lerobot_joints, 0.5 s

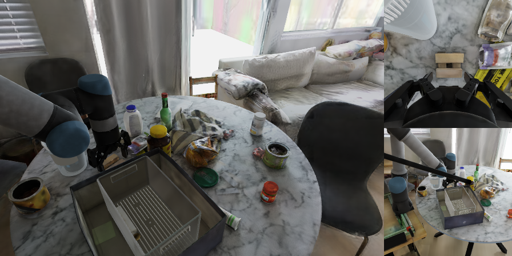R joints -199 -83 134 -141 -90 -109, 422 -5 46, 0 1 -100, 100 0 0, 85. Camera 138 -516 557, 68 47 -57, 58 -82 2
{"j1.pos": -199.3, "j2.pos": -82.6, "j3.pos": 133.6, "j4.pos": -140.6, "j5.pos": -89.8, "j6.pos": -109.3, "grip.pos": 100}

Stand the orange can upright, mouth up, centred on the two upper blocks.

{"j1.pos": -199.3, "j2.pos": -83.7, "j3.pos": 133.2, "j4.pos": -139.3, "j5.pos": -89.8, "j6.pos": -109.3, "grip.pos": 100}
